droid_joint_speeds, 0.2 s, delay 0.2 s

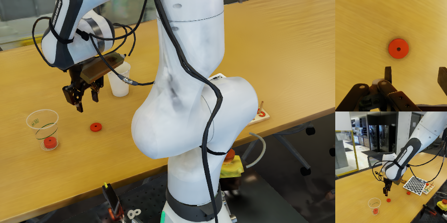R joints 1 11 8 -139 -5 151 -11, 487 75 107, 0 -1 -100, -39 92 -1, 61. Camera -465 319 832, 69 -38 -62, -49 -87 -1

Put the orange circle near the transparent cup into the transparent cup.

[0.03, 0.23, -0.04, 0.04, -0.07, 0.18, 0.05, 0.30]
